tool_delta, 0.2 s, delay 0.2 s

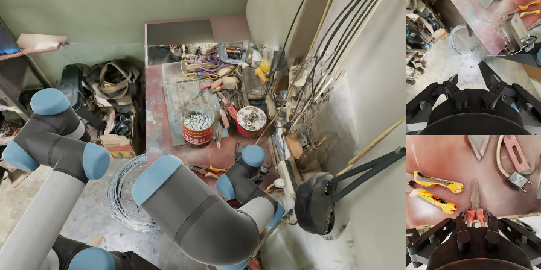R 169 1074 396, 0 100 0, 100 0 -1, 46. L -367 795 388, 0 100 -4, 83 -3 -56, 85. Camera 1098, 0 86 52, 100 0 0

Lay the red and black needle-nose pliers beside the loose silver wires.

R500500498500500500457 L500500500
